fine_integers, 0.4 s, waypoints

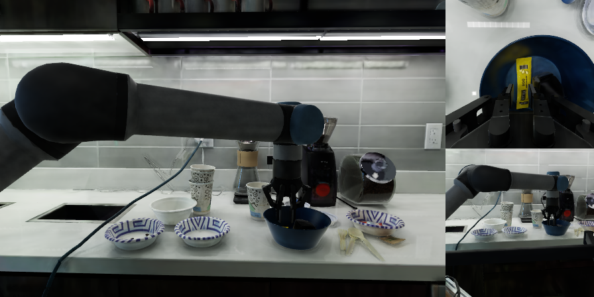R 829 66 68, 0 0 -100, 85 -53 0, 24. Camera 340 -415 319, 51 85 -10, 86 -51 0
82902,6550,6840,27490,15182,-29,2361

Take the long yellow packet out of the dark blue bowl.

82980,6429,4134,27506,15171,-50,2547
